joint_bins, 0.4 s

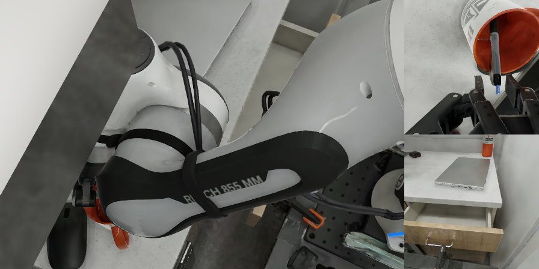R joints 23 1 0 -132 25 149 -26, 529 250 301, 19 31 -93, -50 85 18, 30. Camera 294 311 1058, 13 -27 -95, -90 -43 0

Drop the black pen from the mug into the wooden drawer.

128 128 128 128 128 128 128 91
